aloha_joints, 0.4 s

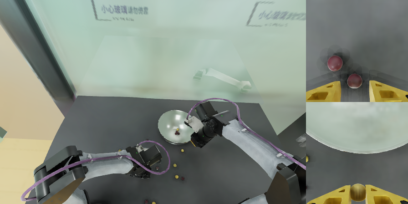R joints 25 90 72 -58 -4 -15, 292 -161 138, 18 16 -97, 64 -76 -1, 9. L joints -56 92 48 -37 -8 -49, 175 92 24, 19 -3 -98, -11 -99 1, 23. Camera -74 36 826, 65 2 -76, 5 -100 2
[-0.977, 1.611, 0.829, -0.651, -0.145, -0.863, 0.24, 0.437, 1.576, 1.250, -1.010, -0.075, -0.256, 0.09]

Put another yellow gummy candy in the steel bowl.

[-0.980, 1.646, 0.801, -0.591, -0.146, -0.867, 0.25, 0.523, 2.056, 1.588, -0.838, 0.034, 0.137, 0.04]
